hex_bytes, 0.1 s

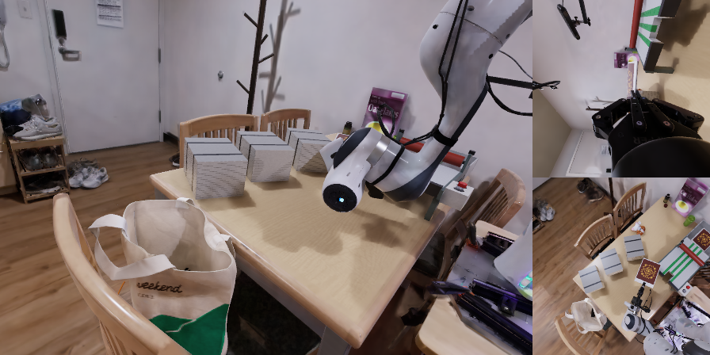R 319 253 814, 37 -1 93, 6 100 -1, 4. Camera 439, 7 42 90, 99 -15 0

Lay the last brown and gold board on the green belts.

8908088757FD86E802FFF
